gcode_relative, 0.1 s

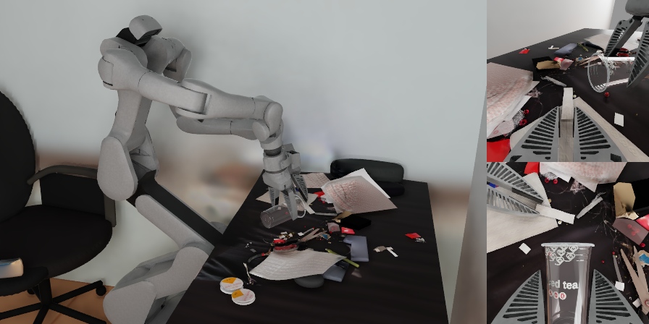R 504 25 41, 12 21 -97, 85 -53 -1, 88. L 523 187 22, 58 -60 -55, -73 -68 -4, 25. Camera 967 -1665 860, -32 88 -34, 94 34 0

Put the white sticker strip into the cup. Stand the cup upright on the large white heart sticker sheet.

T1 G91 G1 X0.4 Y0.1 Z0.0 A0.0 B0.0 C0.0 S82.8
T2 G91 G1 X1.6 Y1.5 Z1.2 A0.0 B-0.2 C0.0 S19.8
